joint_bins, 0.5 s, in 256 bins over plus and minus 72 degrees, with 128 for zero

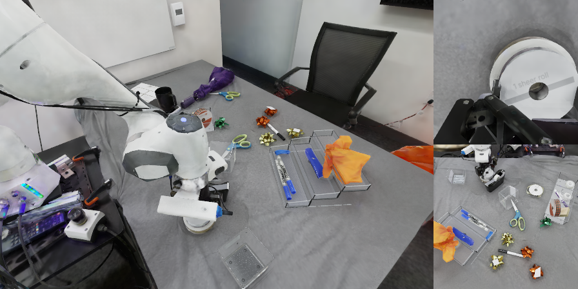R joints -68 36 21 -122 -25 152 -73, 390 -394 31, -2 2 -100, -68 74 3, 78. Camera 263 -724 617, 40 62 -67, 81 -58 -6

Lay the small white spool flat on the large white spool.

129 128 127 128 128 129 128 255
